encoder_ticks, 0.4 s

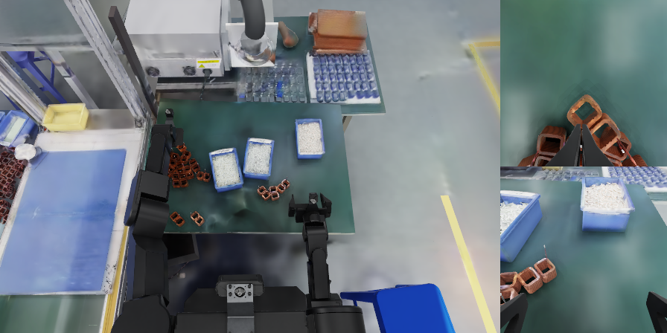R joints 3 6 -1 -112 -5 0 43, 439 -227 91, 92 1 -39, 2 -100 3, 99. L joints 65 -13 -32 23 34 0 -63, 695 279 69, 36 0 -93, -1 -100 0, 1. Camera 29 -21 1175, 44 0 -90, -1 -100 0
2077,2118,2041,771,1992,2046,2534,99,2785,1906,1686,2313,2431,2043,1326,1

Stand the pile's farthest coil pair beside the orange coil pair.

2078,2114,2045,772,1997,2044,2532,99,2780,1868,1696,2426,2437,2066,1249,0
